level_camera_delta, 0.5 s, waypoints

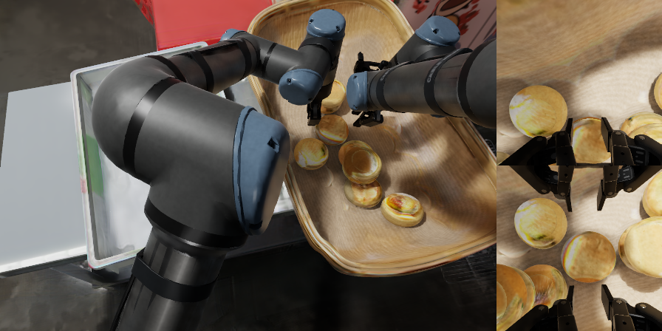R 293 800 550, -27 96 1, 6 1 100, 38. L 168 803 556, 5 100 -2, 7 1 100, 39. Camera 894, -1 89 45, 100 1 0

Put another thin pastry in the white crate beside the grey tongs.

R506517503500500500501 L505518505500500500500
